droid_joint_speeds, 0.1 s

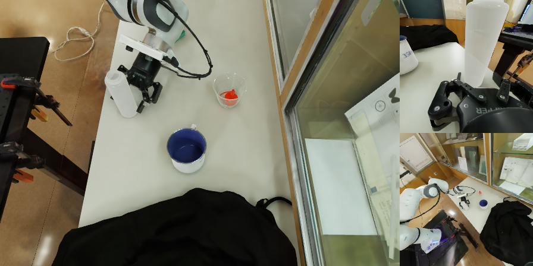R joints 29 73 -6 -76 -25 85 -23, 444 48 21, -51 -79 -35, -85 53 3, 88. Camera 643 -399 697, 2 45 -89, 100 -6 -1

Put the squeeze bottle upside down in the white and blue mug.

[-0.01, -0.04, 0.00, -0.05, 0.00, 0.05, 0.02, 0.00]
